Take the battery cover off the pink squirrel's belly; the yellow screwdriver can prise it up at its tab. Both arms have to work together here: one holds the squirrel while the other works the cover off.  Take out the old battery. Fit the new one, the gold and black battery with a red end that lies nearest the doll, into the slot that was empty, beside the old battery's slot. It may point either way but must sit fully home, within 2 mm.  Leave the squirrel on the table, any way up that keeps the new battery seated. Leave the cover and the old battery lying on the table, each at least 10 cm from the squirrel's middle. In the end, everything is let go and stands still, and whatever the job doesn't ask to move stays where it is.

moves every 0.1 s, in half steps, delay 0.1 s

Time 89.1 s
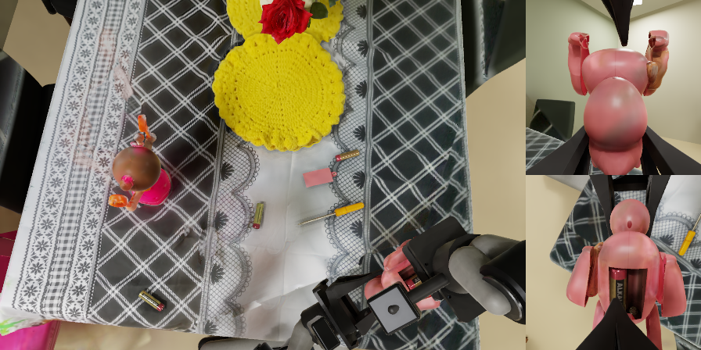C573 R563642262509599494450510586000e616551208 L557660261575454548554500416036e465655185

hold
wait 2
R498504500502500502500
R498512500504500502500
R500516498
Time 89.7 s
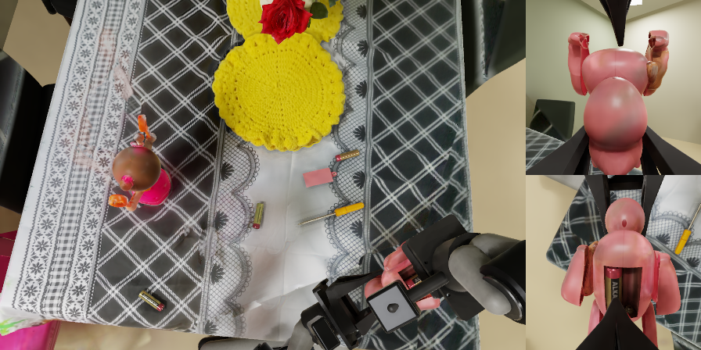C573 R563642263508600496450507586000e616551208 L557660261575454548554500416036e465655185

R501518494
R505516495
R504516497
R504518497
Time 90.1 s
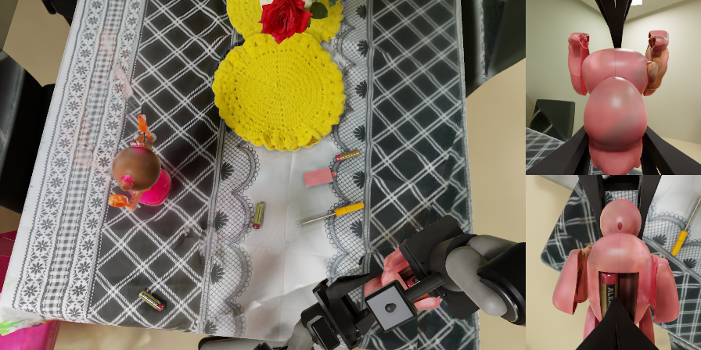C573 R562644263507600498449505586000e616552209 L557660261575454548554500416036e465655185

R503516494
R503512492
R505508493
R505508493
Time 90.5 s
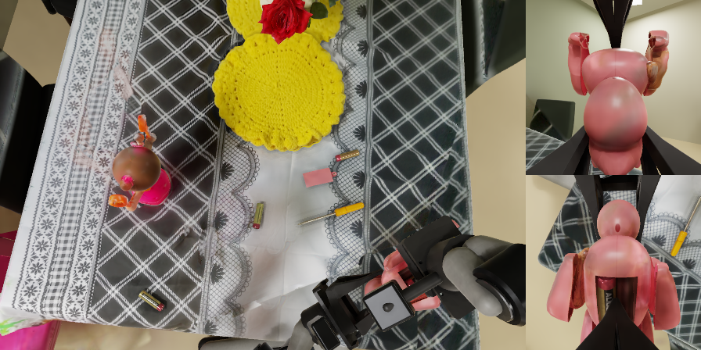C573 R562645264507600498449505586000e616552209 L557660261575454548554500416036e465655185

R505508493
R505508493
R505508493
R503506494
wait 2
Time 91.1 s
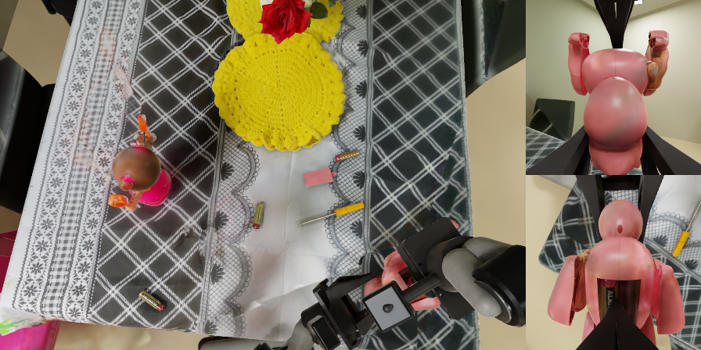C573 R563646263507600498450505586000e616552209 L557660261575454548554500416036e465655185

hold
R500470502500500500514
R499440504500500502507
R499418510502500502507
R496436518506500503500
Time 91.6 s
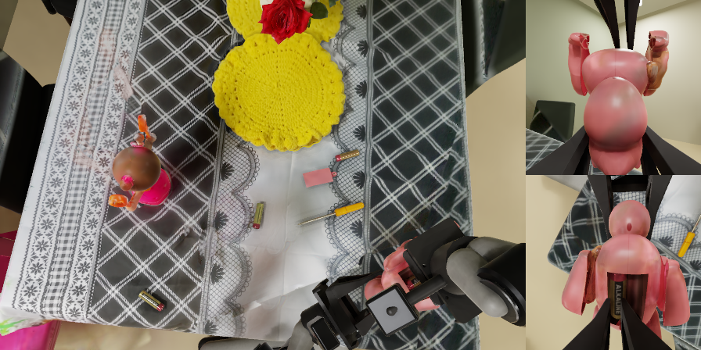C573 R563641262508600495450509586007e616551208 L557659261574453548554501416036e465655185

R516470534503502508516
R536490551500504514516
R550492565500510514510
R529492542501506508500
